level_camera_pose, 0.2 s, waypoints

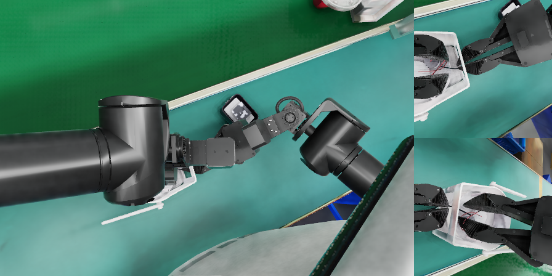R 225 808 97, -69 64 -34, -45 0 89, 1. L 190 786 91, 38 93 0, 0 -1 -100, 21. Camera 849, 32 93 19, 95 -32 0
R556702274431564466455500589001 L548697273538593500500499400021

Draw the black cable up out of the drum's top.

R556702274431564466455500589000 L547696273538593500501500400015
